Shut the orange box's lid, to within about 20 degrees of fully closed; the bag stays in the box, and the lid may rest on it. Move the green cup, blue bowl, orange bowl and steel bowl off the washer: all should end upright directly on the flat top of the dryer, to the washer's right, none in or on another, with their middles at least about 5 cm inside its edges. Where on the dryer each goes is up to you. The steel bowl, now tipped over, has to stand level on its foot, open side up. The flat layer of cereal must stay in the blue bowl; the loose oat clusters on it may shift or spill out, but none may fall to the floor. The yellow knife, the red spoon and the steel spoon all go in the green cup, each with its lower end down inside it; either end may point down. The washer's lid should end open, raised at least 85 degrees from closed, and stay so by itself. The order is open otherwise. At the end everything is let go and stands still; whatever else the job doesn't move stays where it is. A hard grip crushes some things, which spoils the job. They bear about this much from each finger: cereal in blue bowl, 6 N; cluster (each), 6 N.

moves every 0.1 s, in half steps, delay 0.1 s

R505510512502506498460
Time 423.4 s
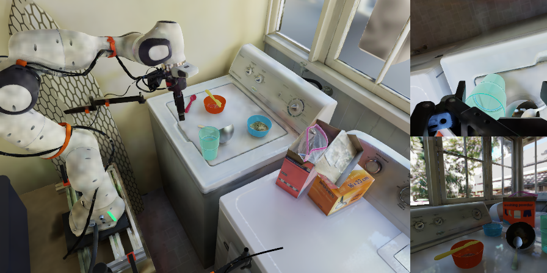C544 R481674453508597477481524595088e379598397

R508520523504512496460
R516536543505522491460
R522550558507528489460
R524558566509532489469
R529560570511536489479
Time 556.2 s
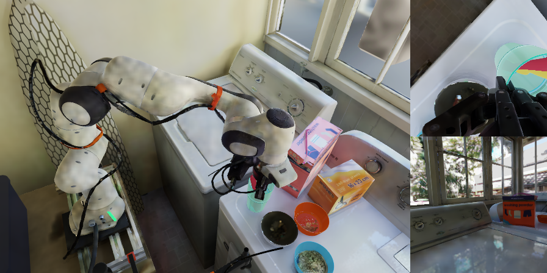C544 R550695376499600503530498595004e435603396

R520524504
R519520506
R517516506
R517514506502502496496
R513514507
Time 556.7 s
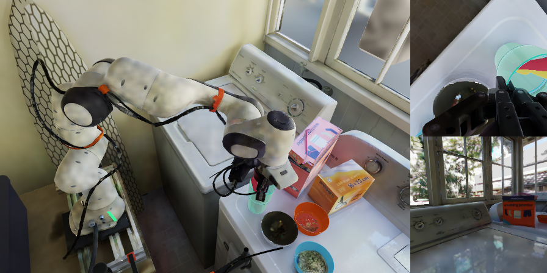C544 R551696376500600503530498595004e436603396

R509510507
R505506510
R503502508
R501498508
R501498506
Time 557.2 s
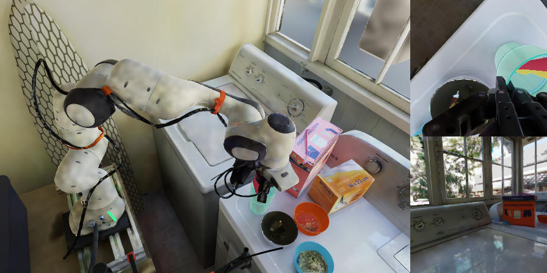C544 R552698376501600503530497595004e437604396

R498498504
hold
hold
hold
R498498498500502500526
R498498498500502500526
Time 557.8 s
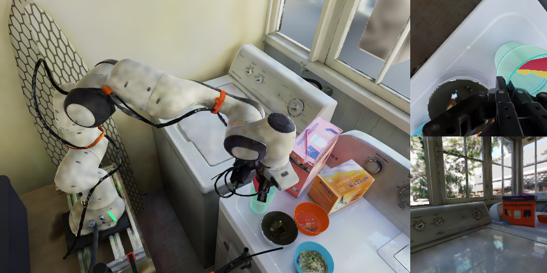C544 R552698377501600504530496595004e437604396

R498496498500500500525
R498494498500500500515
R498478498500500500505
R498464498
R496434496
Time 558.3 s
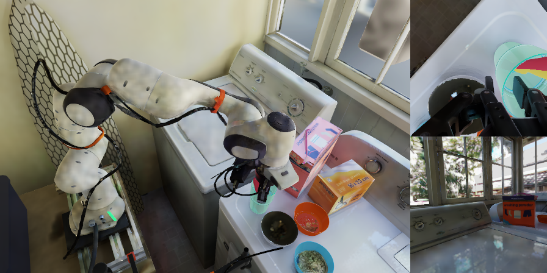C544 R553697377502600504530496595030e436604396

R494410497
R491388495500500504540
R491374495500500504540
R491386495500500504540
R494402497500500504540
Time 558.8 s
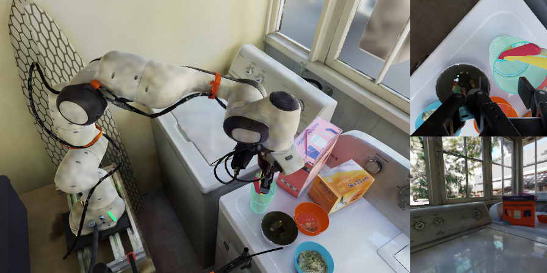C544 R553679377503600504530495595047e433602396

R496430496499502506536
R497452494499502506526
R497472494499500506517
R497484494499500506507
R497494494499500506500
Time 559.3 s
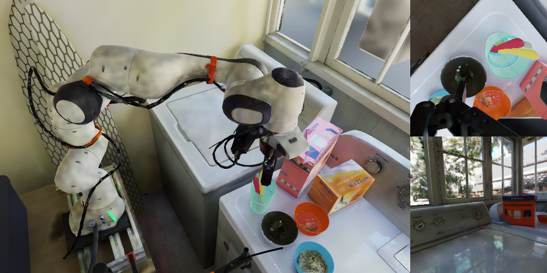C544 R552666377504600504530495595088e432602397

R497498492499500506500
R497502492499500506500
R497502492499500506500
R499504492499500506500
R499504492499500506500
R501504492
